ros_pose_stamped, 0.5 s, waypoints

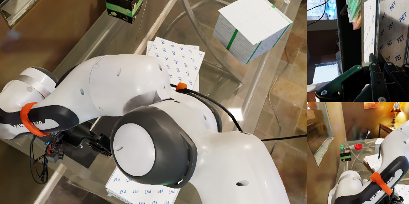R 342 241 82, -45 -85 -26, 13 23 -96, 6. Camera 151 201 801, 45 -6 -89, -3 -100 6
pose: {position: {x: 0.3416, y: 0.2406, z: 0.0817}, orientation: {x: -0.193, y: -0.771, z: 0.589, w: 0.145}}
gripper: {position: 0.0061}

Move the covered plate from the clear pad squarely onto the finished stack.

pose: {position: {x: 0.3410, y: 0.2408, z: 0.0813}, orientation: {x: -0.194, y: -0.771, z: 0.589, w: 0.146}}
gripper: {position: 0.0277}
